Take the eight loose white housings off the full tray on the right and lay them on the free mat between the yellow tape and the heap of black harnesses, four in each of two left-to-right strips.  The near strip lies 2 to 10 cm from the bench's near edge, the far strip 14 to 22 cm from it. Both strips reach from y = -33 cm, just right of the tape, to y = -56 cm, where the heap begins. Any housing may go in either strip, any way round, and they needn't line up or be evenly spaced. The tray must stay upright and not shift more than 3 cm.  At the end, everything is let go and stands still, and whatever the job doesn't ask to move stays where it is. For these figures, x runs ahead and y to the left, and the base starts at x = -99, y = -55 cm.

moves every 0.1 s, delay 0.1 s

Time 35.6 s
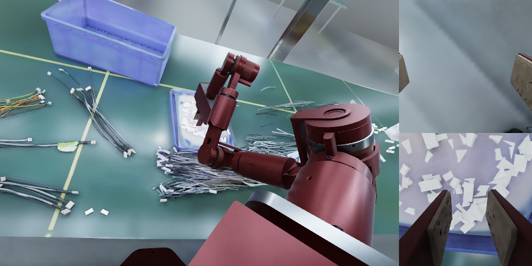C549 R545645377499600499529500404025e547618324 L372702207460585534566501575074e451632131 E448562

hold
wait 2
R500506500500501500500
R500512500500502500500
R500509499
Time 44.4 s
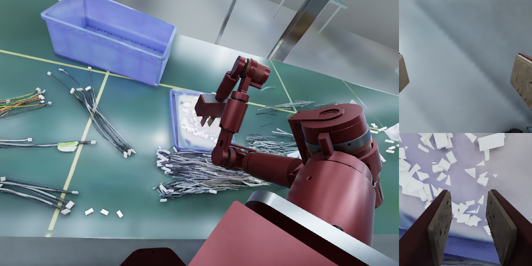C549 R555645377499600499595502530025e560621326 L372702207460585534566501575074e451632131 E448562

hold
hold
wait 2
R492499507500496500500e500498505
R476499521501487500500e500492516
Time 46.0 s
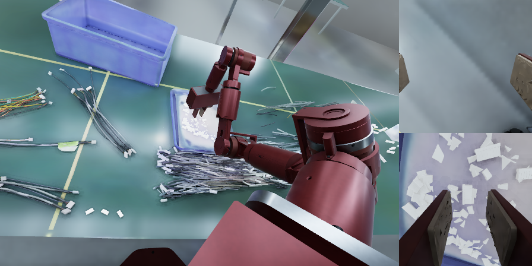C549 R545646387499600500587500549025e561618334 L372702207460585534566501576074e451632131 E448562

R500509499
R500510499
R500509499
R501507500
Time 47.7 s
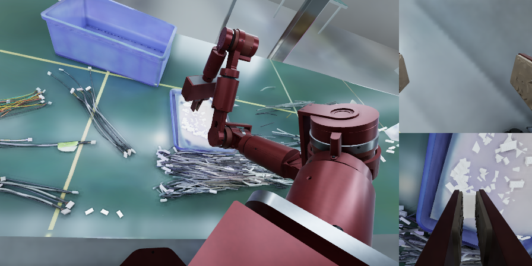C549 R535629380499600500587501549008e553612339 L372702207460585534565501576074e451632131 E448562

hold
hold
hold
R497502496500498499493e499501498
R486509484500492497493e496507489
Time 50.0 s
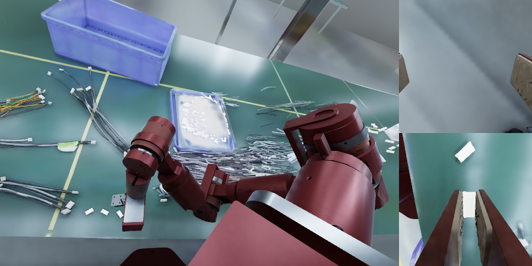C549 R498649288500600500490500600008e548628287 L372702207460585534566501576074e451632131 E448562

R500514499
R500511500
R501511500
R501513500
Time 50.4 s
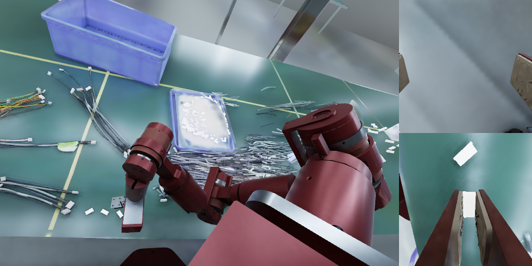C549 R498654288499600500490500600008e551629285 L372702207460585534566501576074e451632131 E448562

R500513500
R500510500
R501508500e505502506
R500506500e504502507
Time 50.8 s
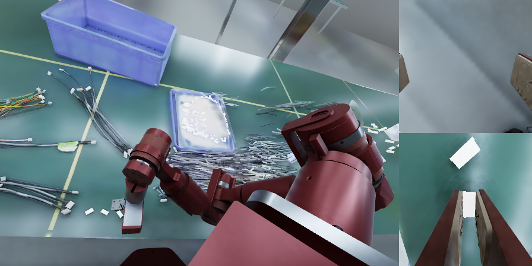C549 R498660287500600500490500600008e554630285 L372702207460585534566501576074e451632131 E448562

R500504501
R500502500500500500517
R500501500500500500517
hold
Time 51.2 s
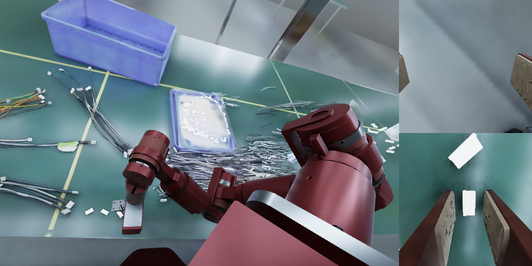C549 R498661288500600500490500600025e555631287 L372702207460585534566501576074e451632131 E448562

hold
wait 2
R500491500
R500482500
R505469510
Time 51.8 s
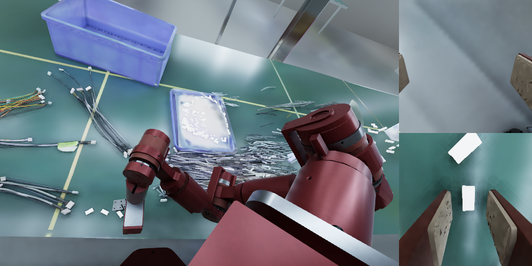C549 R499658288500600500490500600025e553630288 L372702207460585534566501576074e451632131 E448562

R511458520
R506475514
R500495504
hold
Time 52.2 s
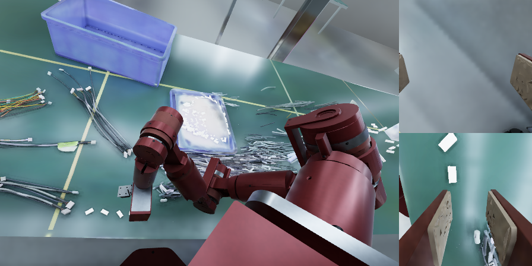C549 R501647293499600500491500600025e547628293 L372702207460585534566501576074e451632131 E448562

hold
R500500504500503500500e500500501
R498500516500511500500e499499505
R497500533501522500500e499498510
R499500550502532501500e499498515
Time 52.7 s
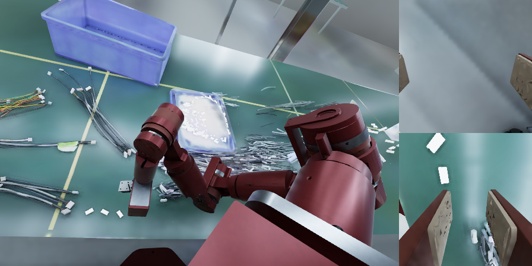C549 R501647300500600500508500600025e547628295 L372702207460585534566501576074e451632131 E448562

R503499563502540501500e499497520
R509498574502547501500e499495524
R517498581502552502500e500494527
R527497584502555502500e501493529
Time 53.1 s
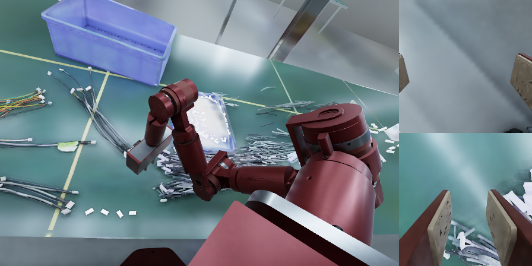C549 R505646331499600504572498569025e547625305 L372702207460585534566501576074e451632131 E448562

R536496584502557502500e501491530
R545495580501557502500e502490531
R552496572500556502500e503489532
R556497562500554502500e505489530
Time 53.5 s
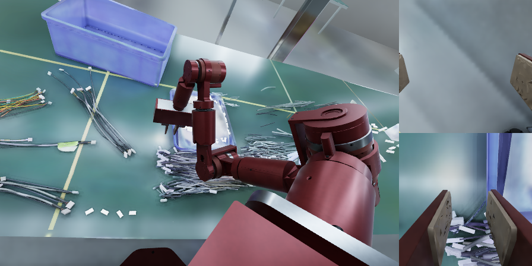C549 R521645362501600505600499498025e547622316 L372702207460585534566501576074e451632131 E448562

R557498551499550502500e506489528
R554499541498545502500e506489526
R548500531498538502500e505490522
R540501521498531502500e505491518
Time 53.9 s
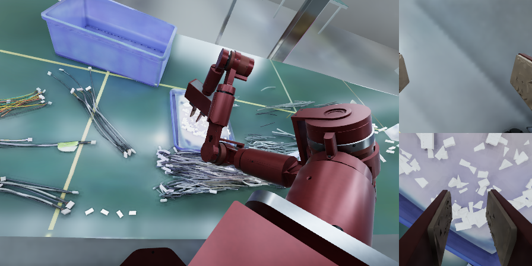C549 R547644384501600502567501426025e550617328 L372702207460585534566501576074e451632131 E448562

R529501513498523501500e504494513
R516501507498512500500e503496508
R505500503499504500500e501498503
hold
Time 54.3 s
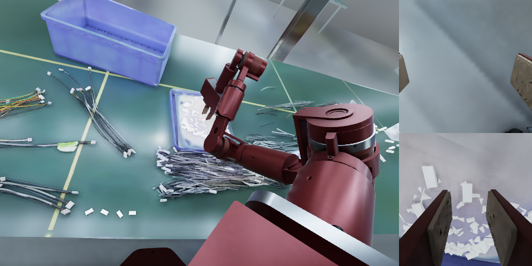C549 R555645388500600499550499413025e551615332 L372702207460585534566501576074e451632131 E448562

hold
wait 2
R500506500
R500512499
R501510499
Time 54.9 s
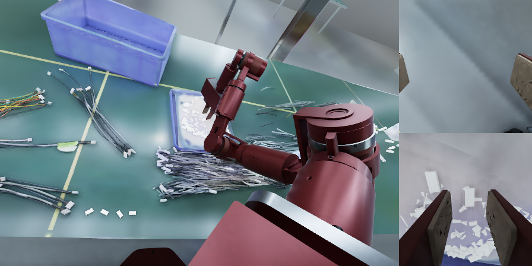C549 R555647389500600500549500413025e552616332 L372702207460585534566501576074e451632131 E448562

R500509500
R500510500e510506496
R500508499e511506497
R501506500
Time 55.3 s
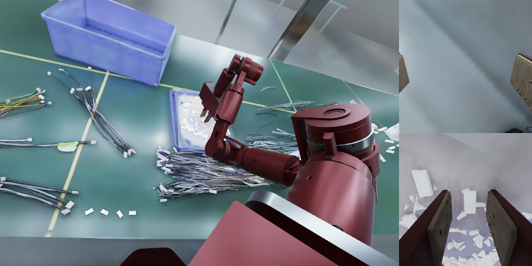C549 R555651388500600499549500413025e553618330 L372702207460585534566501576074e451632131 E448562

R500504500500500500476
R500501500500500500476
R500500500500500500493
R500500500500500500493
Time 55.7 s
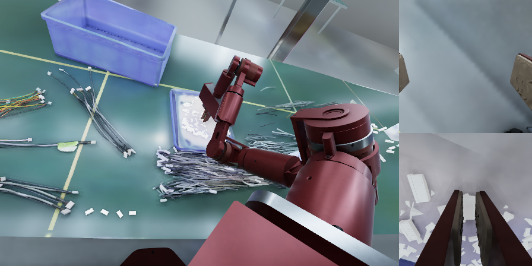C549 R555651388500600500549500413008e554618330 L372702207460585534566501576074e451632131 E448562

R500500500500500500493
R500491500
R500482500
R494474495
R487469489
R485468488e495492510
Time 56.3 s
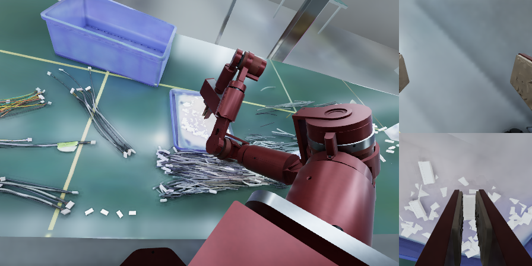C549 R553643386500600499549499413008e553616333 L372702207460585534566501576074e451632131 E448562

R485468489e495491511
R492482494
R498496499
hold
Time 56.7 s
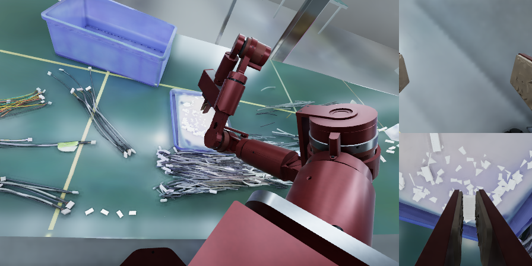C549 R548633383500600500550500413008e551613336 L372702207460585534566501576074e451632131 E448562

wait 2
R494501499500497500493e498501498
R475505494500489499493e492502492
R451510487500480499493e484504484
R430515477500471499493e477504477
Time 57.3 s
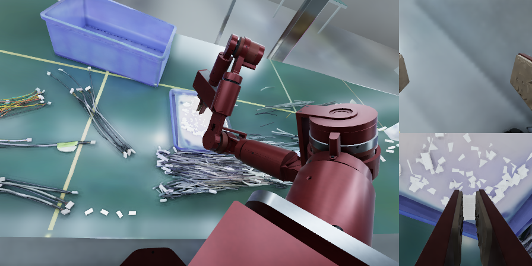C549 R538635380501600500563499422008e547614332 L372702207460585534566501575074e451632131 E448562

R414517463500465499493e473504471
R406517448500461500493e471503467
R405517433500460501493e472502464
R411516421499460501493e474500464
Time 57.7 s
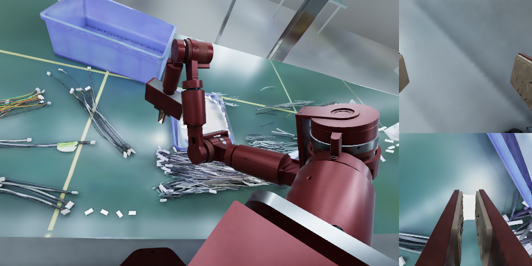C549 R503642363502600501592499462008e537615321 L372702207460585534566501576074e451632131 E448562

R423514416499462501493e476498465
R439512418499467501493e480497468
R455509426499473500493e484497473
R470506443500480500493e489497480
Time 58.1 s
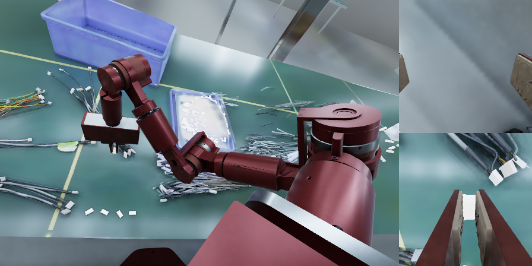C549 R471648324501600500598499519008e527615306 L372702207460585534565501576074e451632131 E448562

R484504466500488500493e494498488
R494501488500496500493e498499495
R499500498
hold
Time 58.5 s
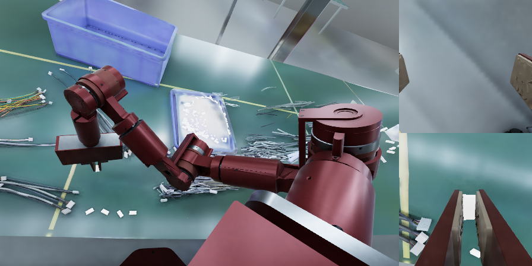C549 R466649315501600500596499529008e525614302 L372702207460585534566501576074e451632131 E448562

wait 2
R499506500
R500512500
R501514500
R500511500
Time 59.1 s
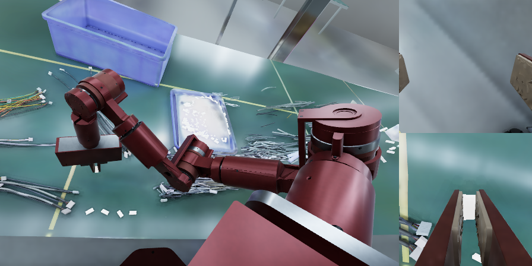C549 R466653315500600500596500529008e526615301 L372702207460585534566501576074e451632131 E448562

R500511500
R500513500
R501513500
R501510500
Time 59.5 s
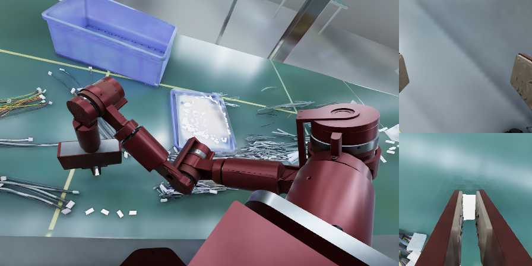C549 R466658315500600500596500529008e528616300 L372702207460585534566501576074e451632131 E448562

R500508500
R500506500
R501505500
R500502500500500500517
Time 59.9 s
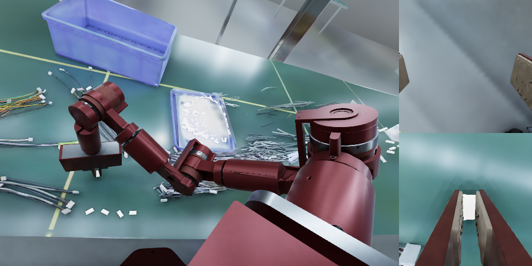C549 R466660315500600500596500529008e529617300 L372702207460585534566501576074e451632131 E448562

R500500500500500500517
hold
hold
hold
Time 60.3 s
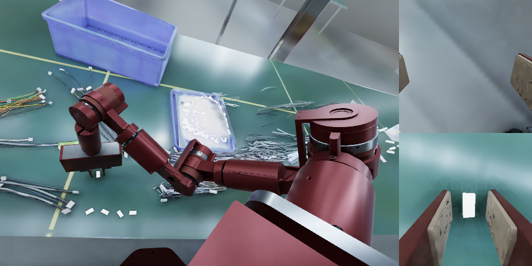C549 R466661315500600500596500529025e528617300 L372702207460585534566501576074e451632131 E448562

hold
R500491499
R500483499
R506473507
R513466514
R514465517
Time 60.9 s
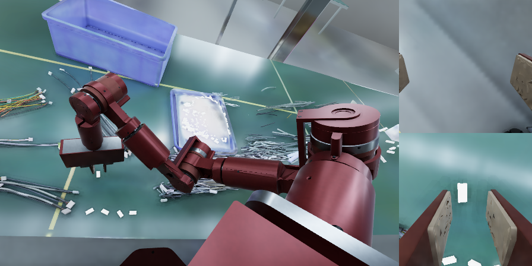C549 R469650318501600500596500529025e527615303 L372702207460585534566501576074e451632131 E448562

R514465516
R508481509
R501496503
Re499500495
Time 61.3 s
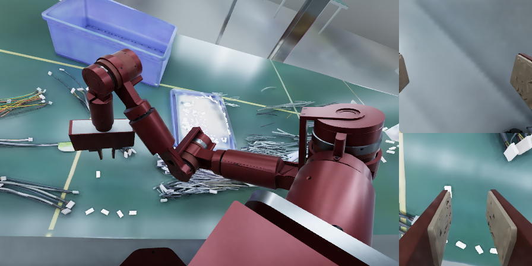C549 R472641322500600500596500529025e525613308 L372702207460585534566501576074e451632131 E448562

Re499500495
hold
hold
R503501506500502500500e501501501
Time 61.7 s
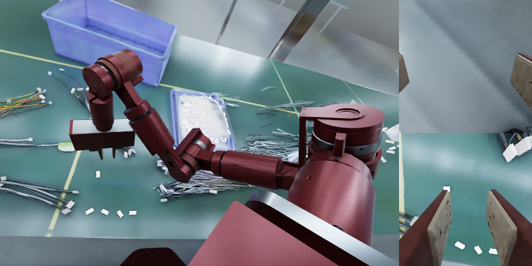C549 R472641322500600500596500529025e526613308 L372702207460585534566501576074e451632131 E448562

R509503523499508500500e505501508
R519505546499516500500e510502517
R532507565499523500500e515503524
R546508577499528499500e520502529
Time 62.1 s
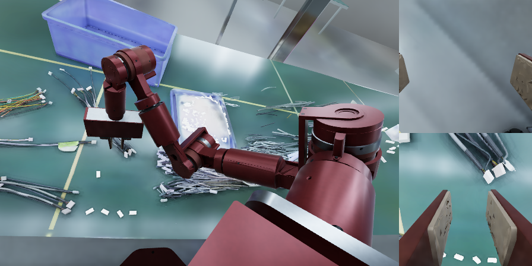C549 R480643340500600498600501507025e530614314 L372702207460585534566501576074e451632131 E448562

R559508584499531499500e524501533
R571506584500533500500e528500534
R580504579501533499500e531499533
R584502569501532499500e531497532
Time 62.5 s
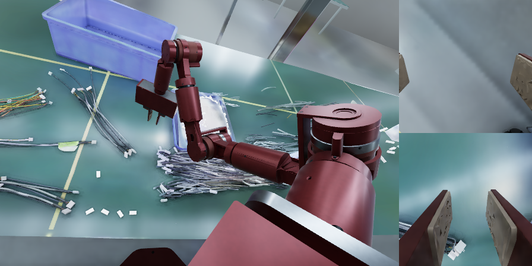C549 R510645376499600498591500459025e541613328 L372702207460585534566501576074e451632131 E448562

R582499557501529499500e529496528
R572498543500524499500e526495523
R556498529501518500500e520496517
R534499515501511500500e512498508
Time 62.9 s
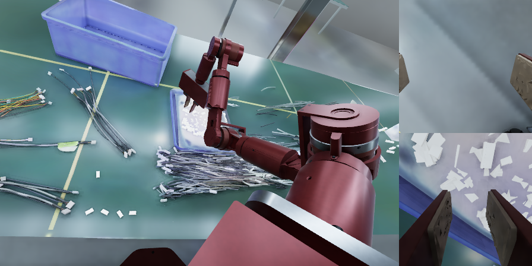C549 R541644396500600500570500429025e551612338 L372702207460585534566501575074e451632131 E448562

R513500505500504500500e504499503
R502500501
hold
hold
